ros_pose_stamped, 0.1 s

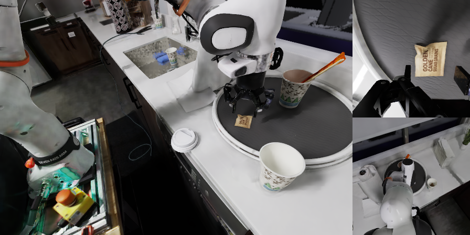R 600 -168 65, -1 1 -100, 64 -76 -1, 63. Camera 282 -495 476, 19 71 -68, 91 -39 -16
pose: {position: {x: 0.6002, y: -0.1685, z: 0.0651}, orientation: {x: -0.939, y: -0.343, z: 0.002, w: 0.004}}
gripper: {position: 0.0635}

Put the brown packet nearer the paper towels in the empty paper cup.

pose: {position: {x: 0.6019, y: -0.1672, z: 0.0455}, orientation: {x: -0.937, y: -0.350, z: 0.000, w: 0.002}}
gripper: {position: 0.0637}
